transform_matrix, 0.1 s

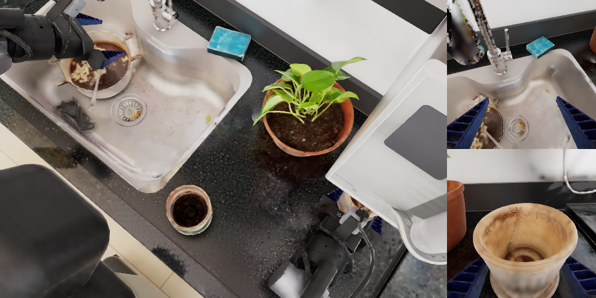R 535 -357 43, 98 1 -20, 1 -100 0, 91. L 440 319 183, 78 -22 -59, -27 -96 1, 103. Camera 174 -227 971, 26 21 -94, 62 -78 0
right matrix: 0.197 0.011 0.980 0.535 0.006 -1.000 0.010 -0.357 0.980 0.004 -0.197 0.043; gripper: 0.091
left matrix: 0.567 -0.267 0.779 0.440 -0.148 -0.964 -0.223 0.319 0.810 0.011 -0.586 0.183; gripper: 0.103

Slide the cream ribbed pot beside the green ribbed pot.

right matrix: 0.194 0.035 0.980 0.514 0.003 -0.999 0.035 -0.353 0.981 -0.004 -0.194 0.052; gripper: 0.051
